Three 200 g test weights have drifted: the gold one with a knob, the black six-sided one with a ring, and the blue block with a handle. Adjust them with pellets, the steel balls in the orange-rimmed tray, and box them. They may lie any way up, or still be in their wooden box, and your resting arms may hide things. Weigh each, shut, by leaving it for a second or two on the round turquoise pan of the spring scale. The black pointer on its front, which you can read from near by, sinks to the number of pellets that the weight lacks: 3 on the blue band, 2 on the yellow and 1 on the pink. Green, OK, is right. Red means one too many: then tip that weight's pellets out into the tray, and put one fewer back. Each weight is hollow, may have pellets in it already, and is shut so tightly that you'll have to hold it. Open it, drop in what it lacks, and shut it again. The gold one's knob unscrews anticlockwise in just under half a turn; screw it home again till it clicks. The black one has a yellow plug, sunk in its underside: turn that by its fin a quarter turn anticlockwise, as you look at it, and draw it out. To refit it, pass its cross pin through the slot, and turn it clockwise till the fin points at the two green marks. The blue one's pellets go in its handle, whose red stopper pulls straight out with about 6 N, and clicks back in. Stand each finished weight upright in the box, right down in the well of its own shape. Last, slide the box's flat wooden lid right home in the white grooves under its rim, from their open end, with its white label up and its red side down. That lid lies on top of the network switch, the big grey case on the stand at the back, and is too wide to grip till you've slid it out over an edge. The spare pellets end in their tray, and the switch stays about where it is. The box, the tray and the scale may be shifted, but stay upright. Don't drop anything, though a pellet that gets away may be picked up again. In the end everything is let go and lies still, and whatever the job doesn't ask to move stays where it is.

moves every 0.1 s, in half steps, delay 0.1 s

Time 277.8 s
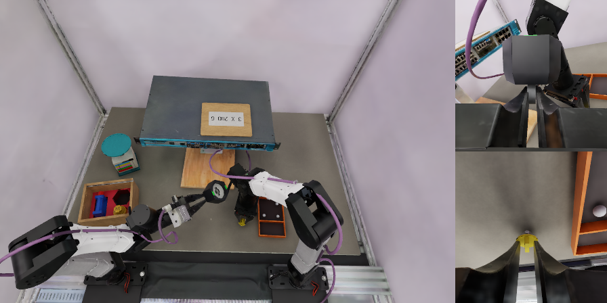C556 R521737330500600498596500474018 L492682331589477538545540420009

R501500498498502499482
R501500498498500499488
hold
hold
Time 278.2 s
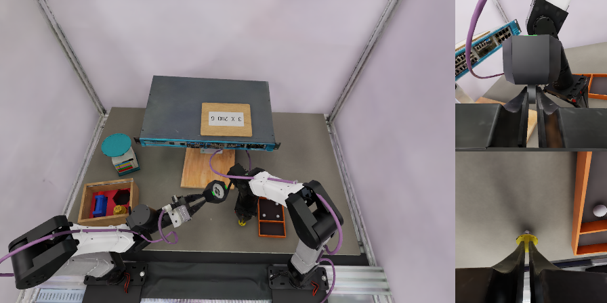C556 R521737330500600498596500473005 L492682331589477538545540420009

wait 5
R502472497501498503496
R504444493503496506496
R513410477513488518496
R523384462521478532496
R534366448530470542496
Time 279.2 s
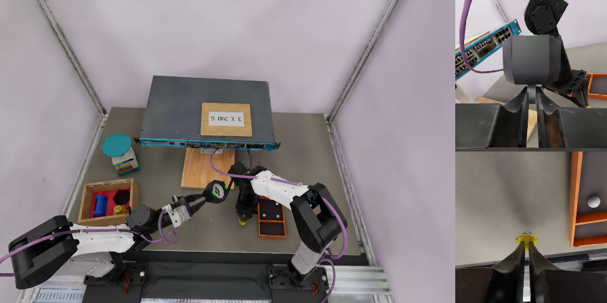C556 R521730330496600502597504475005 L492682331589477538545540420009

R545370431529462543496
R537378434522454535496
R520380443518448529496
R501378462513442521496
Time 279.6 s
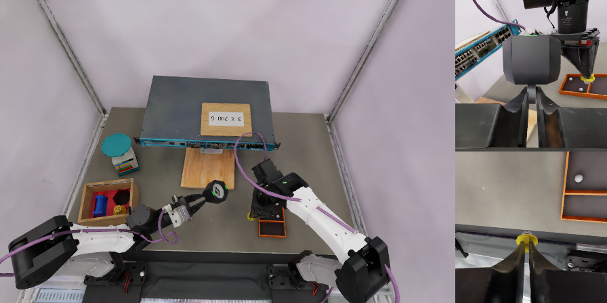C556 R527707324474595519596528491005 L492682331589477538545540420009

R486362481513438521496
R479356493516438520496
R476360494514436517496
R457376495512438516496
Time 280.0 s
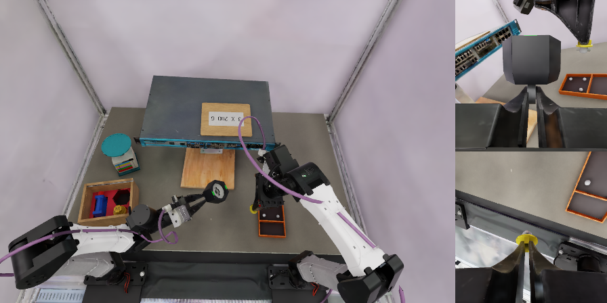C556 R525684324460589521591536518005 L492682331589477538545540420009

R441386499510438515496
R426416502510444515496
R414440503508448514496
R415466501506458515496
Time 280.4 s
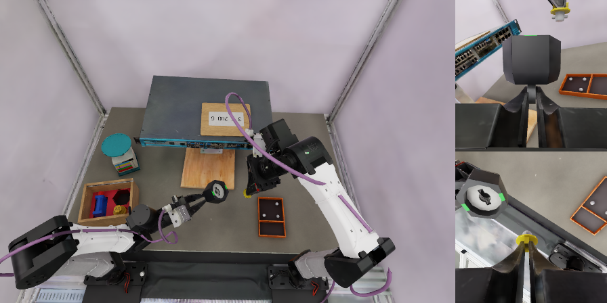C556 R517667328451586516582539542005 L492682331589477538545540420009

R420476504506464515496
R429488504506472515496
R434492504507478516496
R443502503508484514496
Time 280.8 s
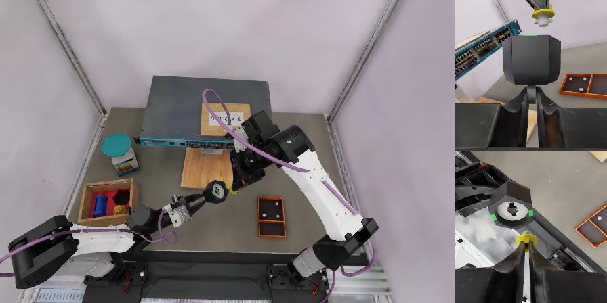C556 R508666330448585508574541553005 L492682331589477538545540420009

R447506505508488514496
R458504506507490513496
R468506505503492511496
R476506503502494508496
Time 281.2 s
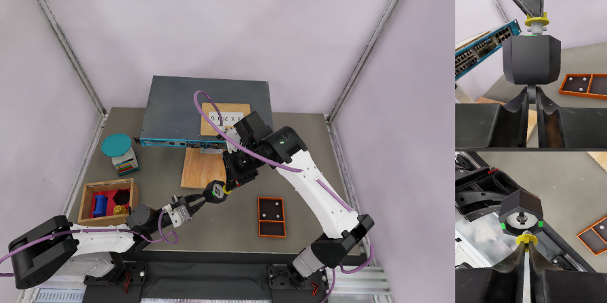C556 R503666330445583508571541557005 L492682331589477538545540420009

R478504499502494508496
R478504499502494508496
R479504497502494508496
R481502497501496507496
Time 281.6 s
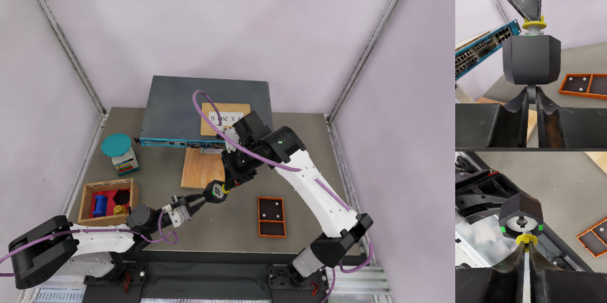C556 R502667331445583508571541558005 L492682331589477538545540420009

R488496498501496507496
R494492499502498505496
R498494499
R501496498
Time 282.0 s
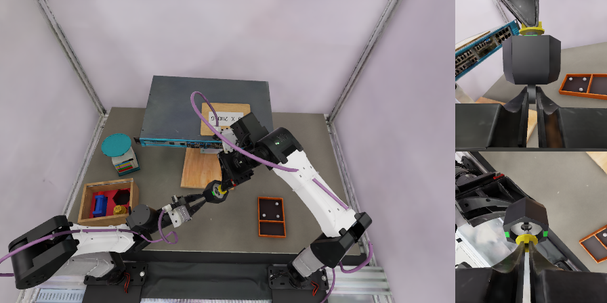C556 R500667331442581507568543559005 L492682331589477538545540420009

R504498497
R504498497
R504498497
R504498497
R504498497
R504498497
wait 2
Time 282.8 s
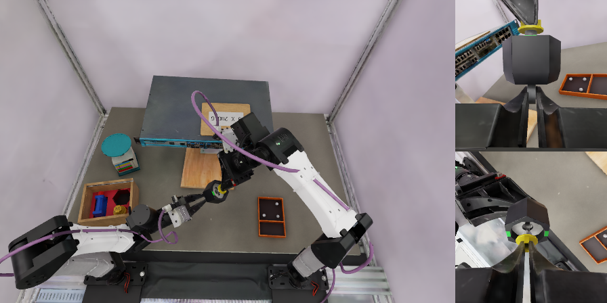C556 R500666331442581508568543560005 L492682331589477538545540420009

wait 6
R497508501
R495512502
R494512503
R491512504
R489508508
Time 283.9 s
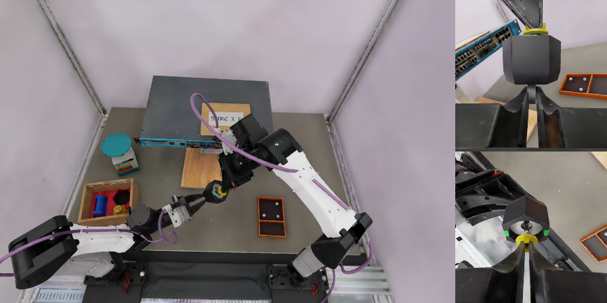C556 R500668330443582506568543559005 L492682331589477538545540420009

R488506509
R490500510
R491498511505500503496
R491498511505502503496
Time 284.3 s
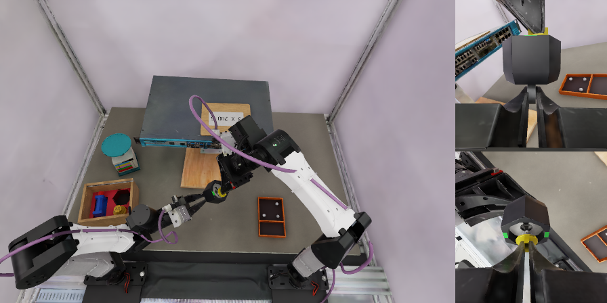C556 R500669329443582505568543559005 L492682331589477538545540420009

R491498511505500503496
R492498510
R496500507
R497500505
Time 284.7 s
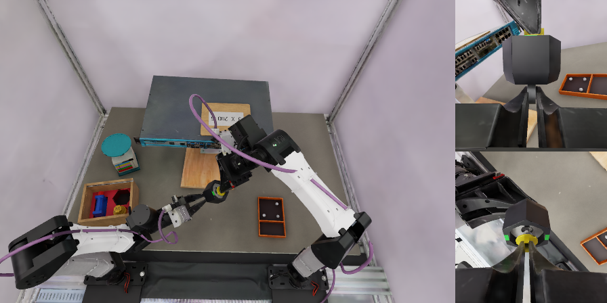C556 R499669330442581507568543560005 L492682331589477538545540420009

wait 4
R500502500
R498504499
R497506501
R497506501
R497508501
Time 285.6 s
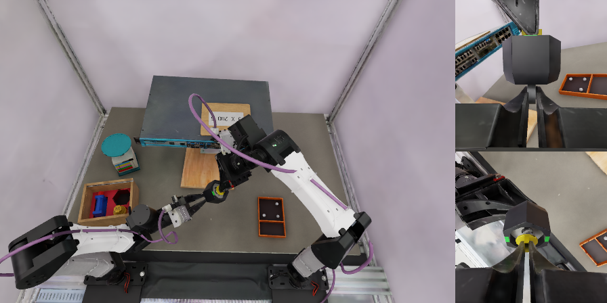C556 R499669331442581508567543560005 L492682331589477538545540420009

R497510501
R497508501
R497506501
R497504501
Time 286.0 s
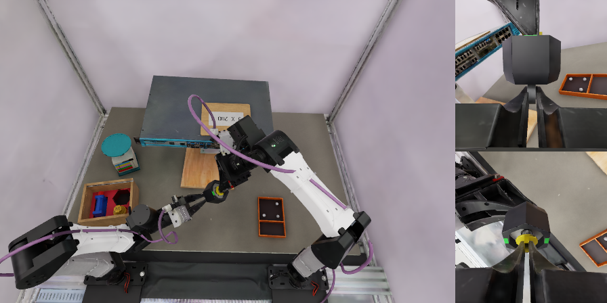C556 R498669331442581507567543560005 L492682331589477538545540420009

hold
hold
hold
hold
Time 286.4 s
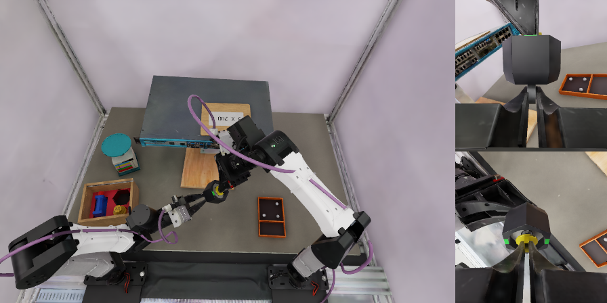C556 R498670331442581508567543560005 L492682331589477538545540420009

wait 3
R498504499
R497506501
R496508500
R495510502
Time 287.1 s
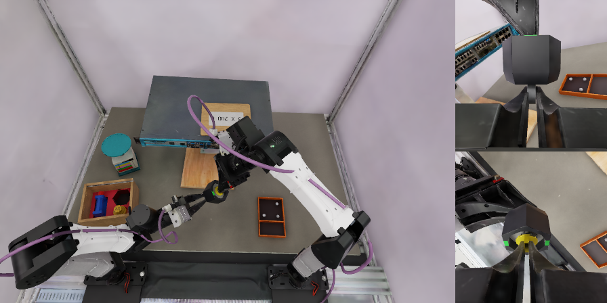C556 R498670331442581507567543560005 L492682331589477538545540420009

R495510502
R495510502
R497508501
R497506501
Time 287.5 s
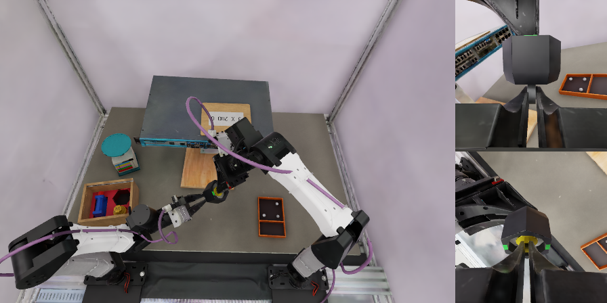C556 R497671331442581507567543560005 L492682331589477538545540420009

hold
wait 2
R502502501484524500496
R503502502467546502496
R504502500451564505496
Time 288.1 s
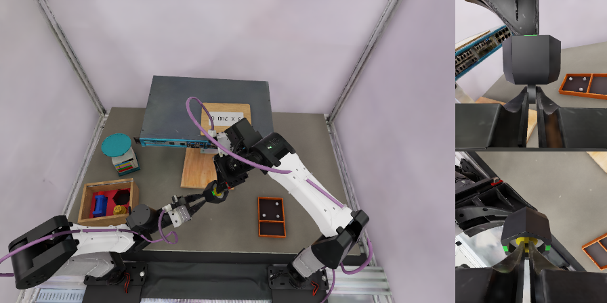C556 R497672331442581508570544556005 L492682331589477539545540420009

R504502500442576509496
R502500497439580512496 L498494499
R501496494438582513496 L498490499
R501492494438584513496 L498488499
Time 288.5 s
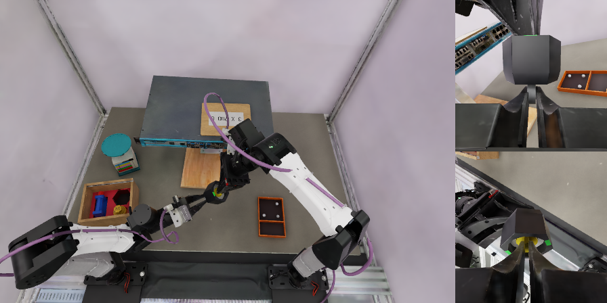C556 R498674331444582508582554520005 L493684331590479539544540419009

R501492494436586512496 L498488499
R501492494436586512496 L498488499
R501494494433586513496 L498488499
R502494492433586513496 L498490499
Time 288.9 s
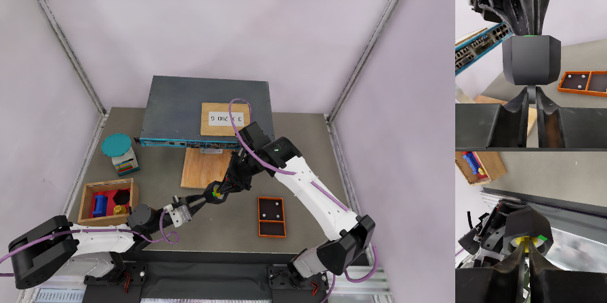C556 R498674331443582508578557473005 L493683331590479539544540419009

R502496492433586513496 L498492499
R500496491433586513496 L498492499
R502498492433586513496 L498494499
R501498494447564509496 L500496500
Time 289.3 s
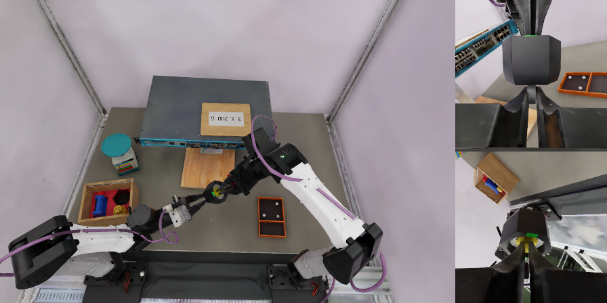C556 R499674330442581509556547432005 L492683331590478538544540420009

R502498497462540506496
R501500498477522504496
R502504497486512501496
R503504495487508499496
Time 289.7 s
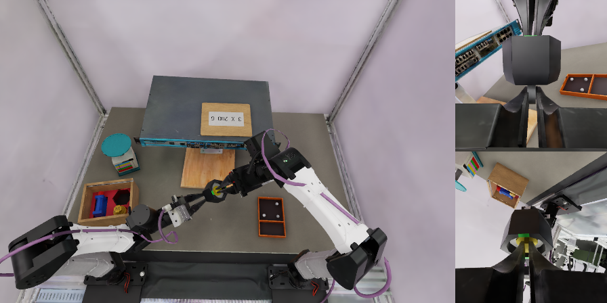C556 R499673330441580510539539417005 L492682332589476539546539420009

R505504496488508500496
R503504495488506500496
R503504495490504501496
R501504494491504500496
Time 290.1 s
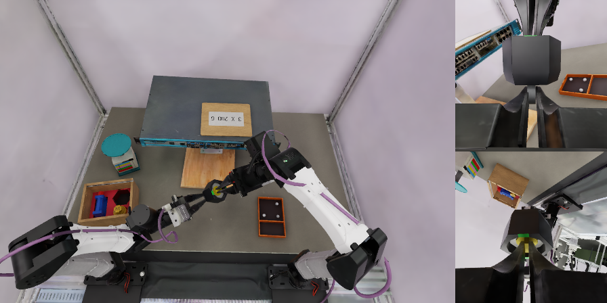C556 R499673330442581509538537415005 L492682332589477539546538420009

R501502494493502501496
R501502494493502501496
R501502494493502501496
R501502494493500501514
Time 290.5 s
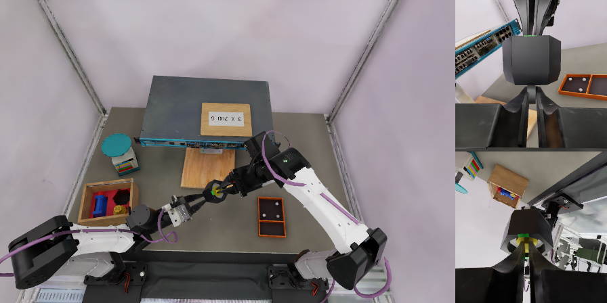C556 R499673330442581509537536415005 L492682332589477539545538420009

R500502496493500501514
R500502496496500500512
R504502497 L502506501
R504504497506494497500 L502508501
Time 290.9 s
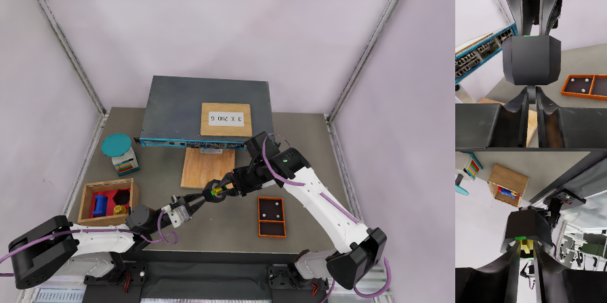C556 R498673330441580507534532412017 L492681332589475539546541421009

R504504497506492497500 L502508501495502502492
R503502499506494497500 L502508501495502502492
R513488498505494498500 L494544499485506519492
R522474498 L485580498472510537492
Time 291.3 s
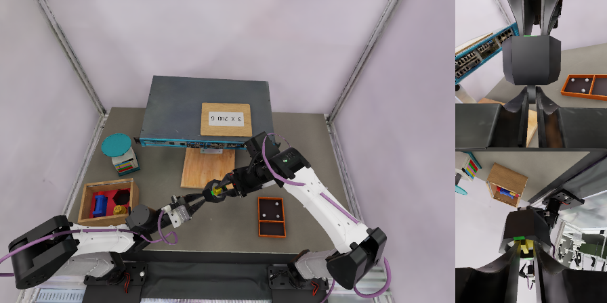C556 R499673329441580506535533412017 L492681332589476539546541421009

R530458499 L480618496459514557492
R533438502505500503500 L477648496449516572492
R521440503509500505500 L479672493442520584492
R512454500506498506500 L477688487436522590492
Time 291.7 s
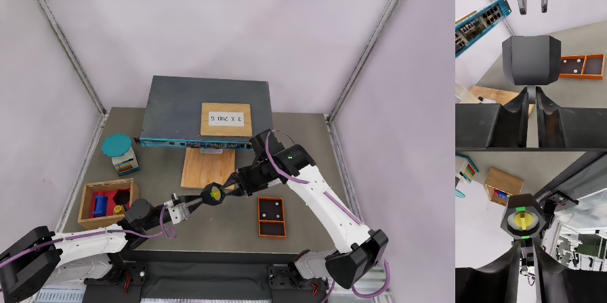C556 R503671329443582505536531412017 L489690333593496537535539415009

R501472498504498505500 L468692480435524592492
R499474502506498506500 L461692471435524592492
R496472507508500507500 L456678464437524589492
R496470507510500508500 L453658458441522582492
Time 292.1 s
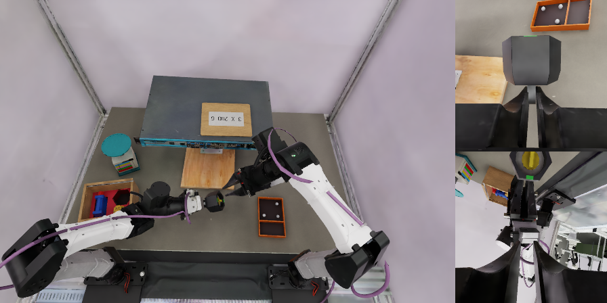C556 R504670328444583504538529412017 L488712335588539526516526405009

R496472507508500507500 L455630457450520566492
R497482505506500506500 L457610458455516553492
R498490503 L461584458464512537492
R499496502 L468562462469508526492
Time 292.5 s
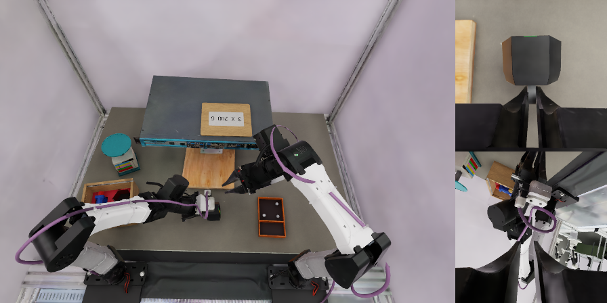C556 R504667329442581506537533413017 L485729333574567511505511401009

L475538468477506517492
L479522472483506511492
L482514474483504509492
L482512474483504509492
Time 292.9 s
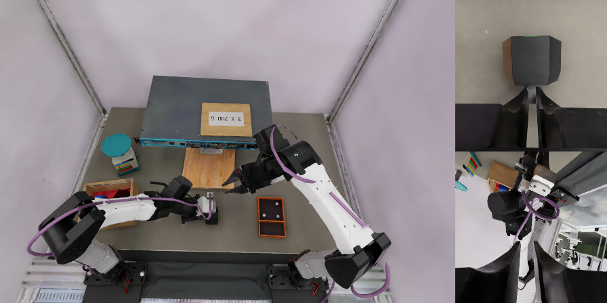C556 R504667329442581506537533413017 L484734332570571507503507400009

L482512474483504509492
L481512473483504509492
L481514473484504507492
L482516474486504508492
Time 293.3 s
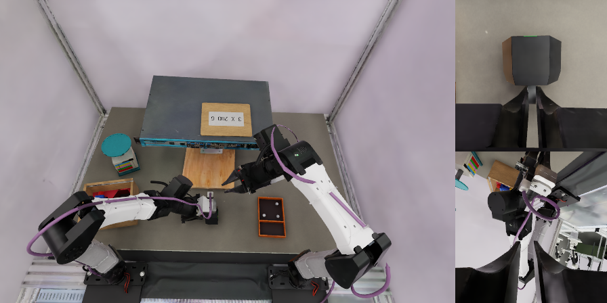C556 R504666329441581506537534413017 L484734332569572506503505400009

L486512476487504507492
L491510483491502504492
L494506490
hold
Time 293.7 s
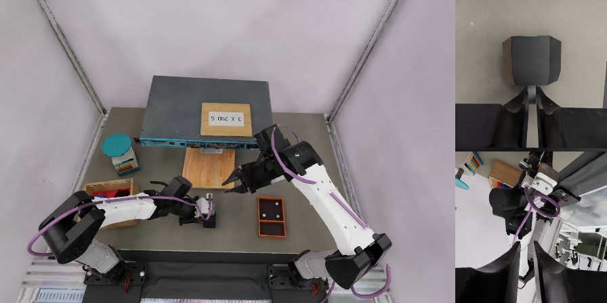C556 R504666329441580507537534414017 L482735329567574501501500400009

hold
hold
hold
L500500500502500501524
L500500500502500501524
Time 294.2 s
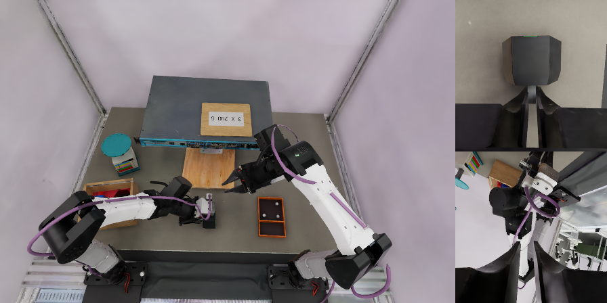C556 R504666329441580507537534414017 L482735329567574500501499400009

L500500500502500501522
hold
hold
hold
